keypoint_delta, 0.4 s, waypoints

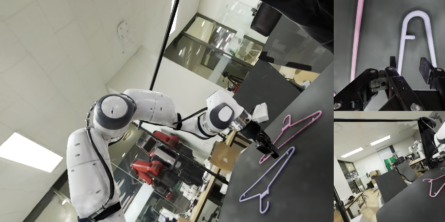R 317 323 799, -18 96 19, -75 -1 -66, 40. Camera 365, 28 -17 94, 52 85 0

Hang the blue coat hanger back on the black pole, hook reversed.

R503526506497501495504500501
